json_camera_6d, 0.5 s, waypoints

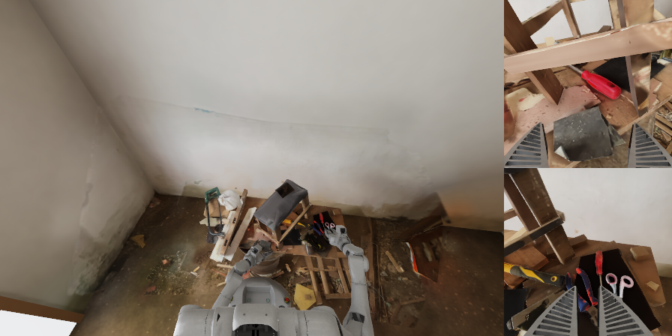R 519 421 1362, -5 -9 99, 100 -3 4, 27. L 90 559 1423, 50 -8 86, 78 48 -40, 115. Camera 1460, -4 -68 -73
{"right": {"position": [0.519, 0.421, 1.362], "rotation": [-0.021, -0.996, -0.091, 0.999, -0.025, 0.045], "gripper": 0.027}, "left": {"position": [0.090, 0.559, 1.423], "rotation": [0.387, -0.872, -0.298, 0.777, 0.483, -0.404], "gripper": 0.115}}

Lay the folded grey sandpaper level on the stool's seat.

{"right": {"position": [0.518, 0.427, 1.353], "rotation": [-0.018, -0.996, -0.086, 0.999, -0.022, 0.045], "gripper": 0.029}, "left": {"position": [0.092, 0.559, 1.421], "rotation": [0.383, -0.870, -0.309, 0.772, 0.486, -0.409], "gripper": 0.116}}
